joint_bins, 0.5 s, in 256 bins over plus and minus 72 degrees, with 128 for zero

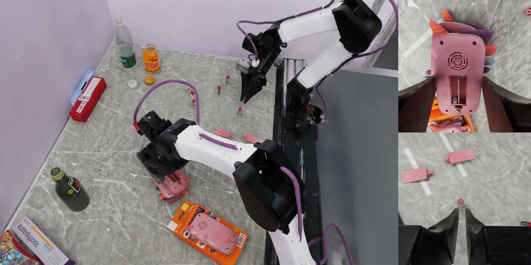R joints -28 68 29 -50 -57 -88, 191 -266 72, 40 74 -54, 88 -48 0, 12. L joints -32 119 92 -41 3 5, 377 57 68, 29 -25 -92, -62 -79 2, 67. Camera 216 461 850, 10 -58 -81, -98 -19 1

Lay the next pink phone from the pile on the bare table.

128 128 128 128 128 128 32 107 129 132 104 96 41 79
